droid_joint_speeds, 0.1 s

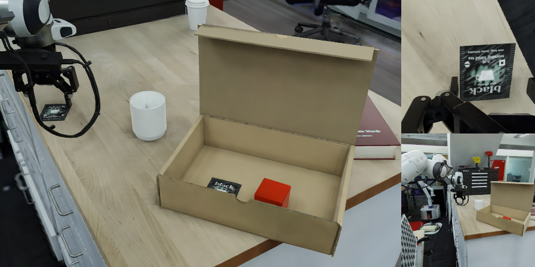R joints 40 58 14 -58 -12 116 5, 526 575 18, 0 0 -100, -74 67 0, 83. Camera 196 -361 590, 54 61 -58, 75 -66 0

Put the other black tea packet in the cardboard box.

[-0.04, -0.05, -0.01, -0.15, 0.01, 0.09, -0.01, 0.06]
